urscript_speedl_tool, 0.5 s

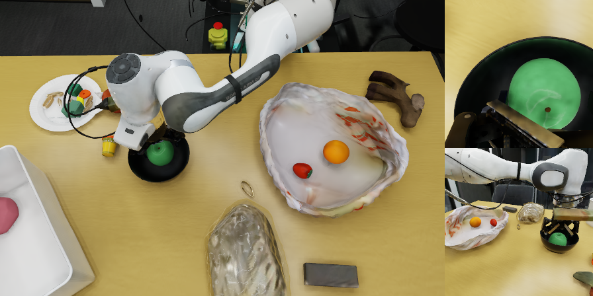R -172 769 399, 3 100 2, 93 -4 36, 84. Camera 818, 0 88 47, 100 0 0

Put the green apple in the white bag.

speedl(in_tool([0.000, 0.000, 0.000, 0.00, 0.00, 0.00]), a=5)
rq_move(0)
